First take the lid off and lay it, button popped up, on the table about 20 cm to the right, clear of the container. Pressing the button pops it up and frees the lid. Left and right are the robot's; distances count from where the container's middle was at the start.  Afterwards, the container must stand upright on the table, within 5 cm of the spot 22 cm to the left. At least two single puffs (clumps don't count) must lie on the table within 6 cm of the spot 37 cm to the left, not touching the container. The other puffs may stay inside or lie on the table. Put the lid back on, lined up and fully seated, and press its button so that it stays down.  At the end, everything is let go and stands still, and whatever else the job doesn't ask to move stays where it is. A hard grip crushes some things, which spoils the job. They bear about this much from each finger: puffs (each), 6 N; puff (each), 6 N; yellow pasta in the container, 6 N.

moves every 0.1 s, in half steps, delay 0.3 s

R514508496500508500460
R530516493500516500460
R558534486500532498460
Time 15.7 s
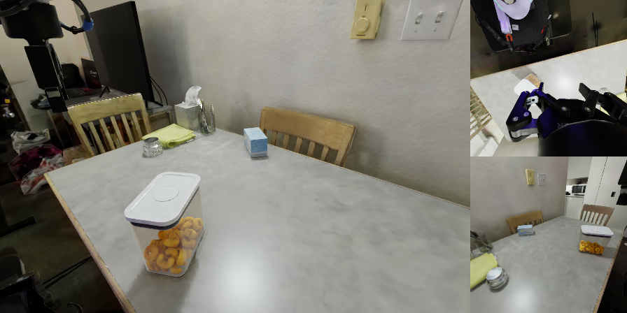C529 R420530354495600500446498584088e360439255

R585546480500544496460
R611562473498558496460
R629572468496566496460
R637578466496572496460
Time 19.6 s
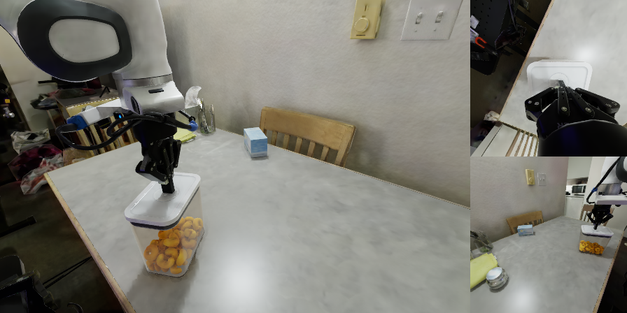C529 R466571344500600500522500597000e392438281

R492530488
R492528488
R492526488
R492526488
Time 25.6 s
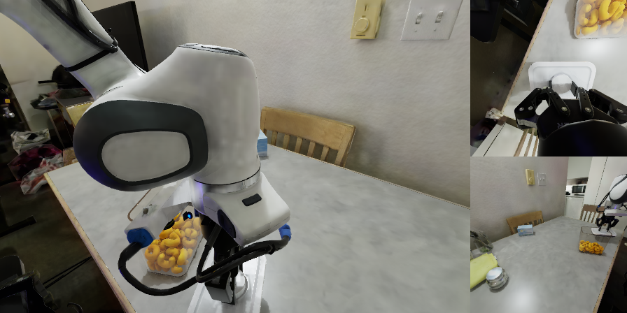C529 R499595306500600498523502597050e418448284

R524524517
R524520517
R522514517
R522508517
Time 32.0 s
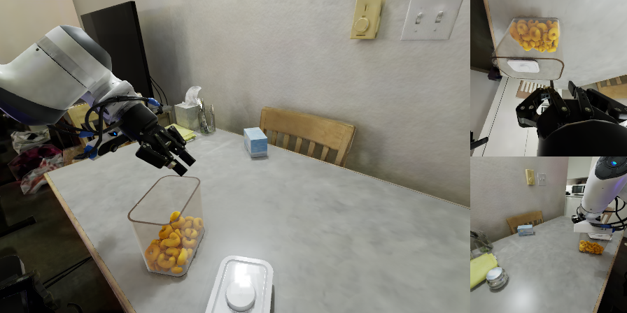C529 R474568360569570482522504597042e393442294

R500566502
R504558504
R506542508
R508526510
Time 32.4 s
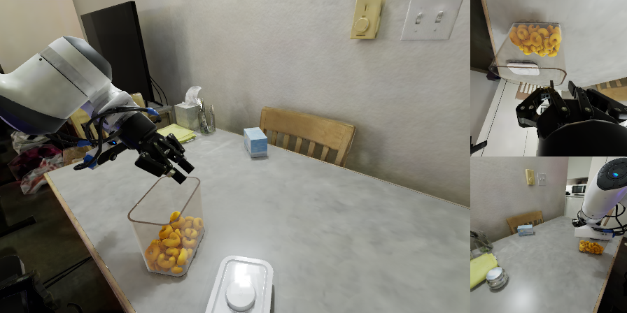C529 R473574359569570482521504598042e395443296

R508516514
R510512514
R510512514502500500460
R508512514502500500460
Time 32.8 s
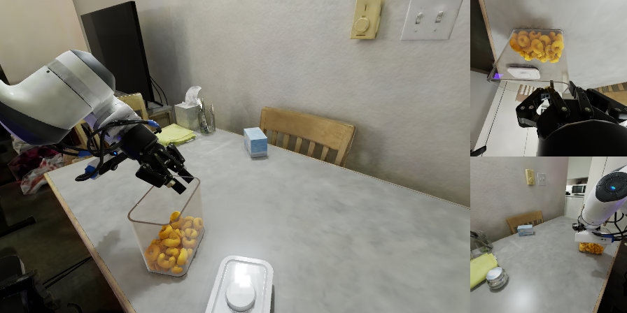C529 R472579358569570482521504598042e397444299

R508512510500500500461
R506510508500500500470
R504506504500500500479
R502502502500500500488
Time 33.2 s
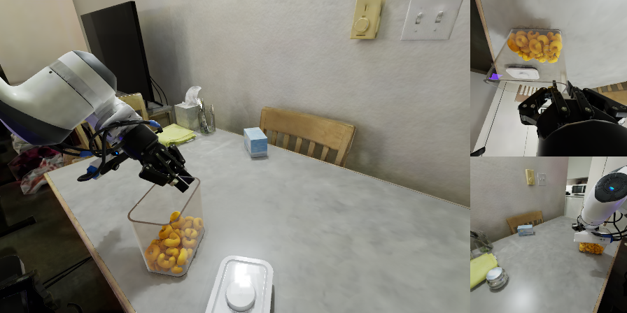C529 R473579359569570482521504598025e397445300

R500500500
hold
R498484498
R498468498
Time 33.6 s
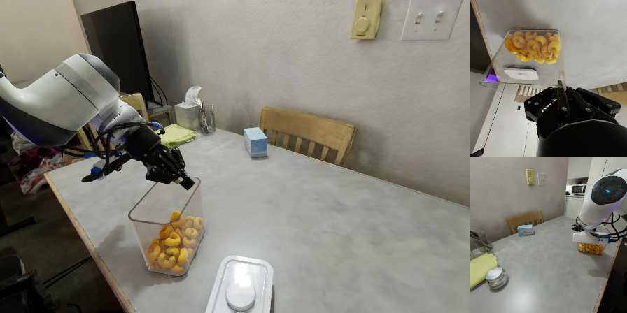C529 R474580360569570482521504598004e398445301

R498442498
R498416498
R482392507500502506496
R466376515500502510496
R425402542501502522496
R392434563503504532496
R368466576503504538496
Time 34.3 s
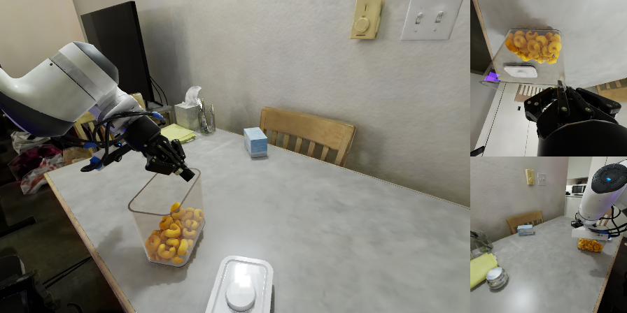C529 R474574363567572483522502597004e396444298

R361486584503504540496
R363496586503506542496
R365500588503506542496
R367504590501506544496
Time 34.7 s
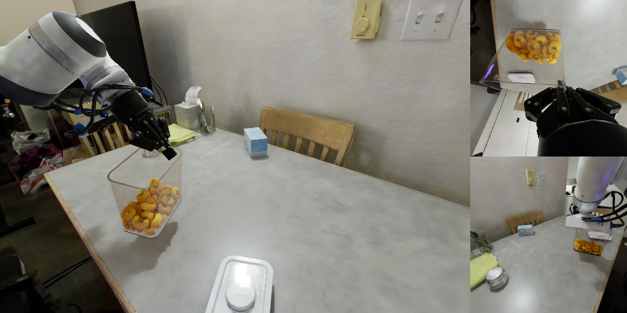C529 R460566374555583487524499597004e391441294

R367508594501504546496
R365508596501504546496
R365508598503504546496
R361508598503504548496
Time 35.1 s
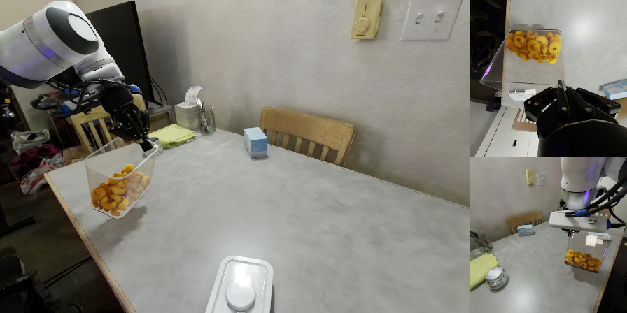C529 R440568389535593491528498596004e390442298

R359506598503504548496
R359510598504504552496
R361514598506502554496
R381526585508502558496
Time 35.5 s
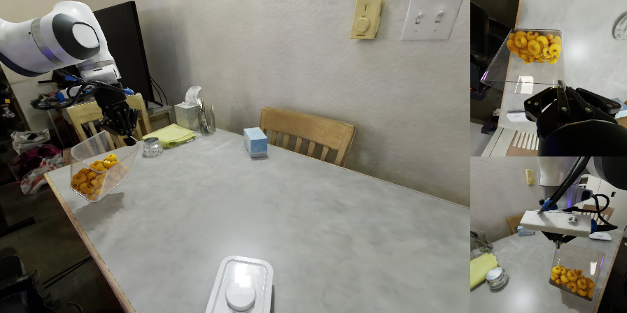C529 R424570402517598496531499595004e391445304

R404538573512502560496
R430548560518502563496
R450554553522504563496
R459554547524504561496
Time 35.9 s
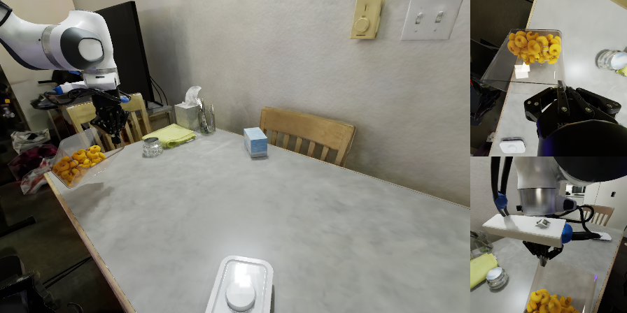C529 R403575417490599501534502594004e395452313

R459550545524504559496
R459534543521502551496
R457520541519502543496
R461498535513500528496
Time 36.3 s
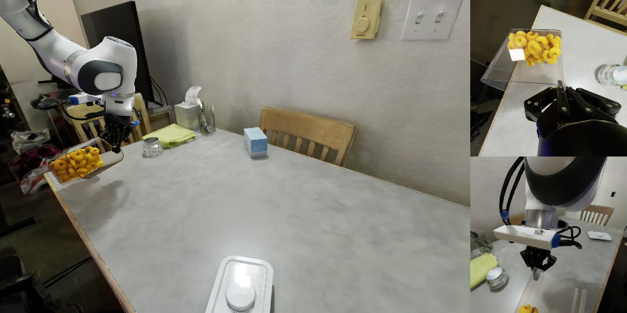C529 R398585423466593510536503593004e403458318

R463480527509500520496
R465470521508498514496
R467464517506498510496
R470464513506498510496
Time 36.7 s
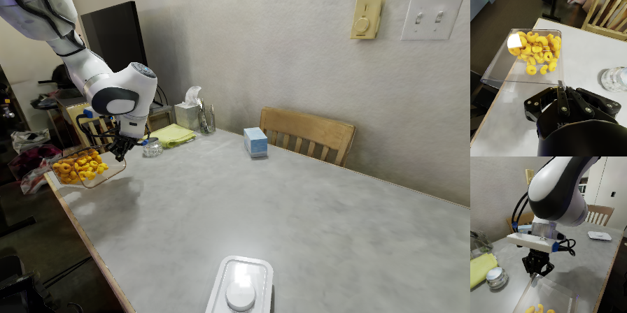C529 R397594426449584517537503593004e414467321

R474468511504500510496
R478472505504498508496
R488480498
R494488494
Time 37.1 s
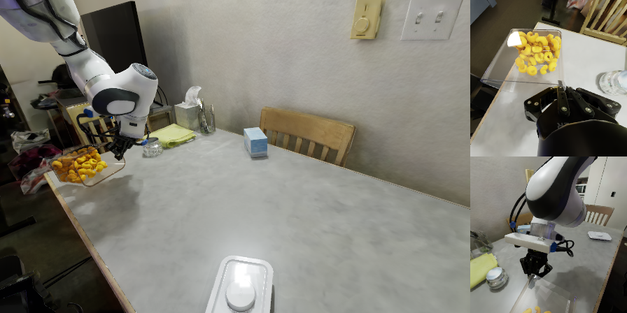C529 R395593428447582519537502593004e414468322

R498492490
R498494490
R498494492
R498496494
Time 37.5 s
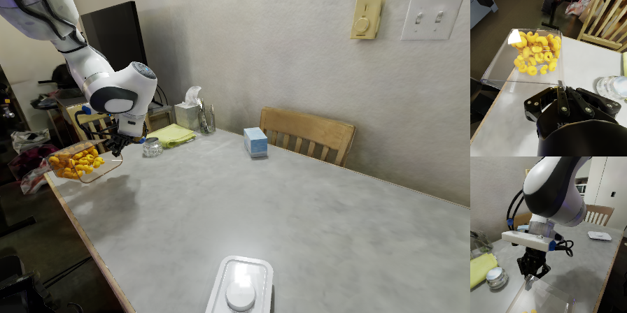C529 R393591430445581521537501593004e415468322

R498500496
R500502496
R500504496
R500504496
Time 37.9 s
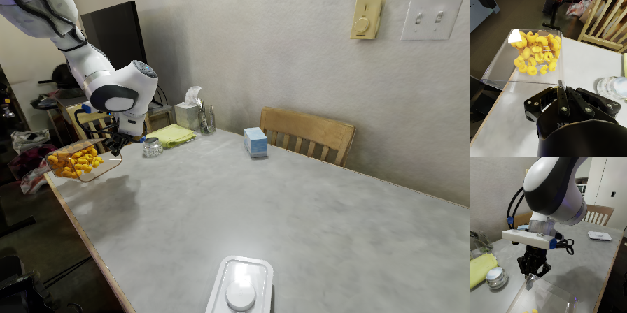C529 R393590429444580520536502593004e414468321

R500504496
R500502498
hold
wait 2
R502510500502502506496
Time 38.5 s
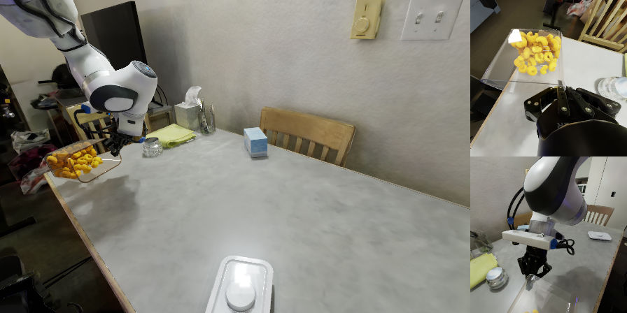C529 R392590428444580520536502593004e415468321

R502518500506502512496
R504528498511500522496
R506538502515498528496
R504542506517498535496
R502542510517498537496
R499530518517500535496
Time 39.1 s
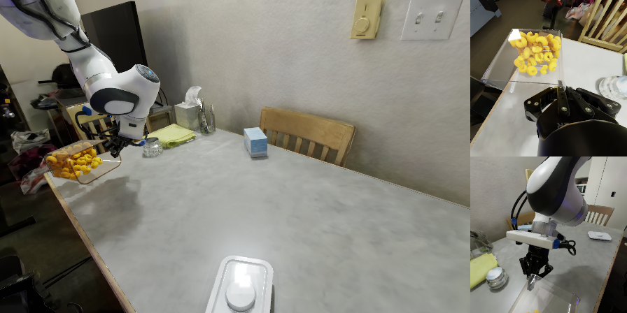C529 R393591427440577522537502593004e416469321

R499518524517500531496
R501508528515502528496
R501504528515500528496
R501502526515500528496
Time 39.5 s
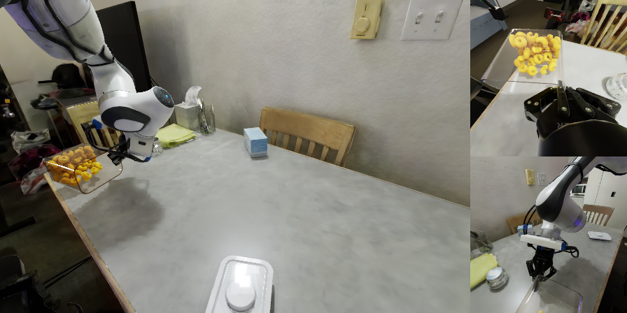C529 R394597424430567525535502594004e425475320

R503502524515502528496
R505504522513502528496
R505504520513502526496
R505504522511502520496
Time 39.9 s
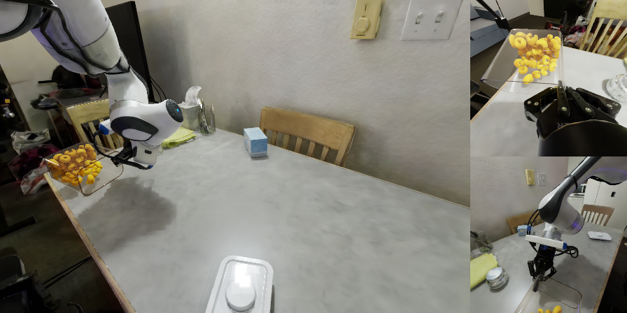C529 R394598425424558528535500594004e430480318

R501502524508502516496
R499500524506502512496
R497498522506502510496
R497500520504502508496
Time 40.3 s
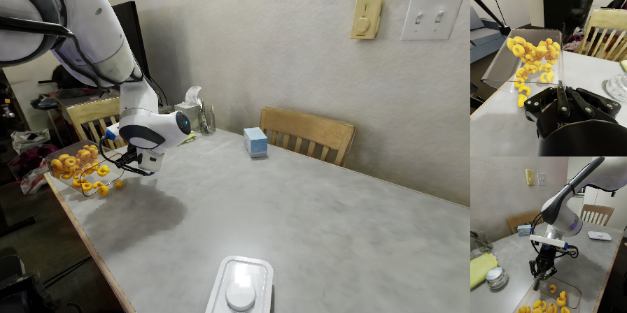C529 R395598424419551530535500594004e434485317

R500502516504502506496
R502504510
R504504504
hold
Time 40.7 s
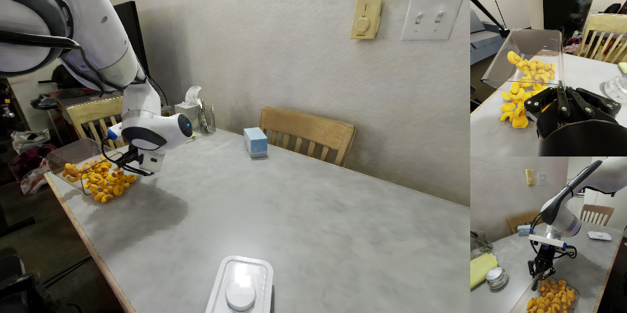C529 R394598426418548531535499594004e435487317

hold
hold
R498500498
R498500496
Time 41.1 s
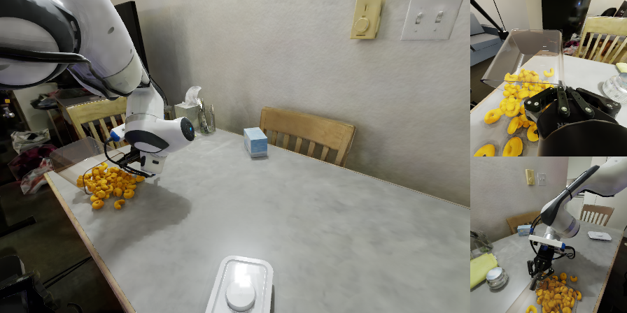C529 R395599428417545533536499593004e436490317

R498500496
R500502496
R500502496
R500502496
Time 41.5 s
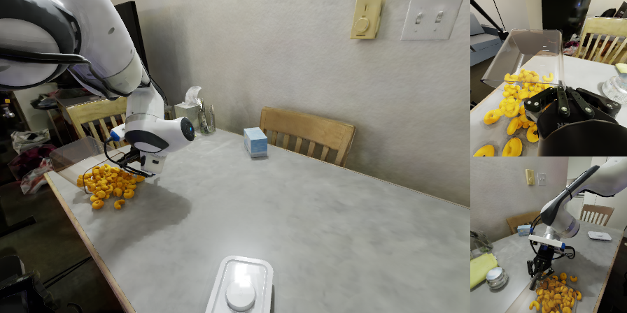C529 R395598428417545533536499593004e436490317

R500502496
R500502496
R494500498494498490496
R488498502490500484496
R478494507485500472496
R470494511479502459496
R474474505474502447496
R482452501472504441496
R498422494470504435496
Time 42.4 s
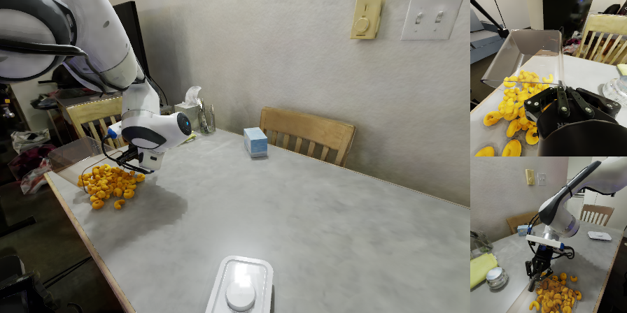C529 R393598429419550531535499594004e433487319

R510398488470506431496
R527390479468508429496
R537390471470510429496
R566412442466514433496
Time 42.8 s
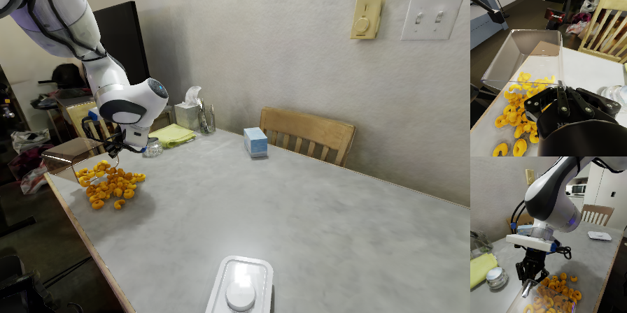C529 R388591431434572522533502594004e419473322

R595434417464518437496
R621454396464522441496
R635466388464524443496
R635472386466524445496
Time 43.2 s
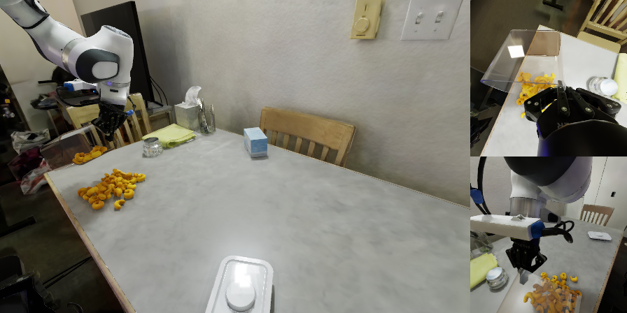C529 R391577430461591511536504593004e402459319

R629470388466524445496
R623468392466524445496
R619466393466522445496
R615468397466520445496
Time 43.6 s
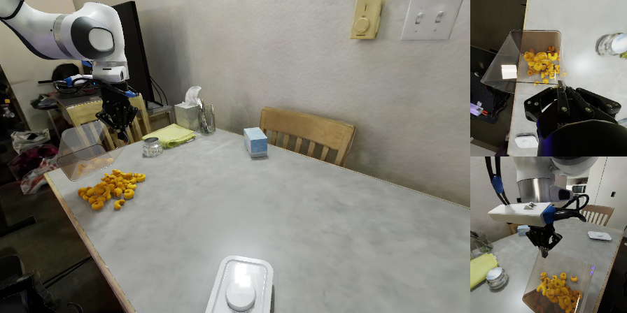C529 R414570413494600492549509587004e395451313

R613472401466520445496
R592500421466514447496
R572526442465508451496
R543550469467504459496
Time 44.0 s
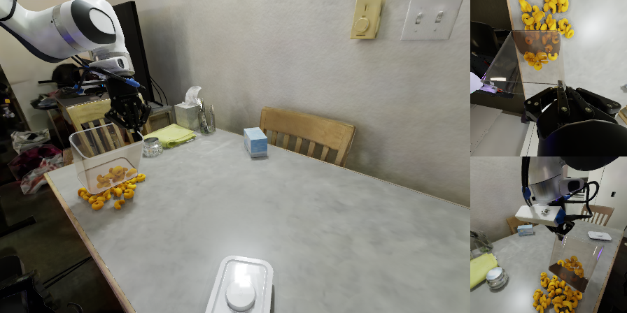C529 R434565396521594472562509578004e392449311

R526566489471500467496
R514570506479498477496
R512568516486498486496
R509554520492498492496
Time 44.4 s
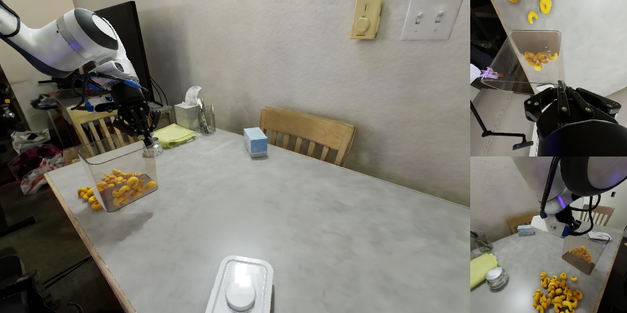C529 R445566384540580455568506573004e392451314

R509542518494496496496
R507534518
R503532518
R501526520
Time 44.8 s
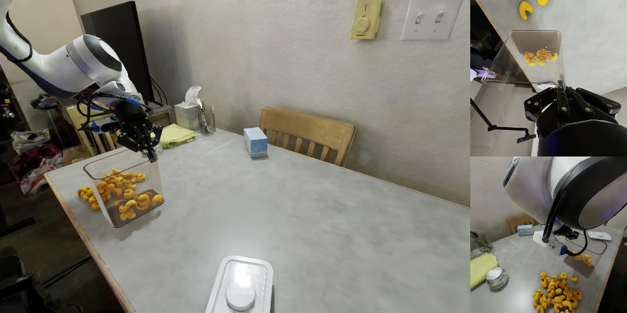C529 R446575383546573450570506572004e392457321

R501522520
R501518520
R501516520
R501514520
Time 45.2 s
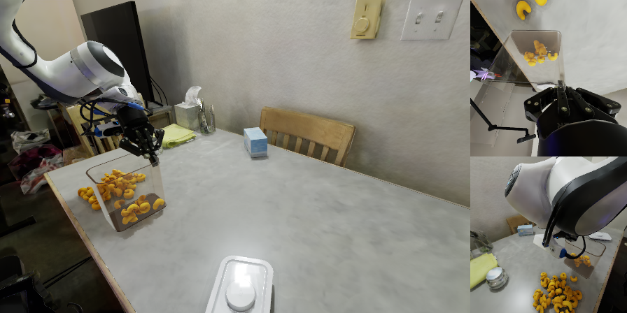C529 R446578383546572449570506571004e392459323

R501514520
R501514518
R502512514
R502508508
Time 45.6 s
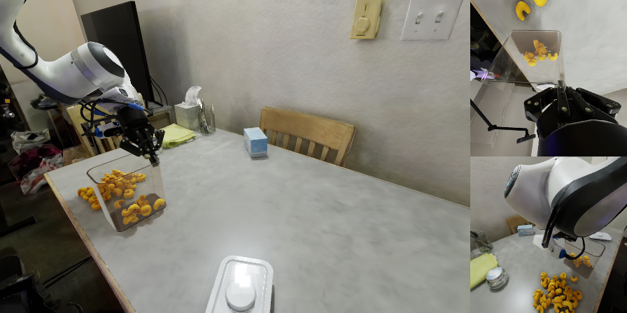C529 R447578384546572449570506572004e392459323

R502504504
hold
hold
hold
